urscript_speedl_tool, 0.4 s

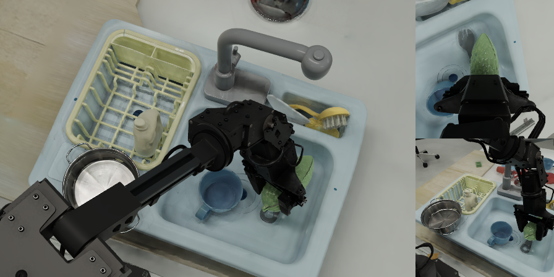R 89 749 191, 23 93 -27, 68 -35 -64, 40. Camera 844, 0 94 33, 100 0 0

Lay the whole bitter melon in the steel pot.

speedl(in_tool([0.002, 0.001, -0.002, 0.00, 0.00, 0.00]), a=5)
rq_move(255)
